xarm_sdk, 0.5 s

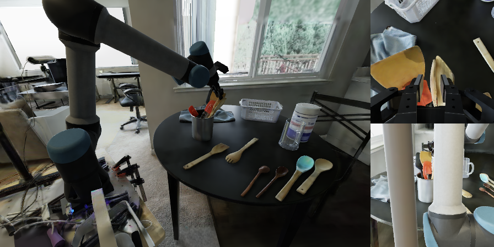R 687 -98 272, 57 -2 -82, -35 -91 -22, 25. Camera 7 -570 509, 60 67 -45, 73 -68 -3
arm.set_servo_cartesian([687.2, -97.8, 272.3, -165.0, -32.1, -29.3])
arm.set_gripper_position(252)

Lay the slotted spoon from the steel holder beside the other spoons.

arm.set_servo_cartesian([698.2, -92.4, 259.3, -164.9, -32.0, -29.2])
arm.set_gripper_position(227)
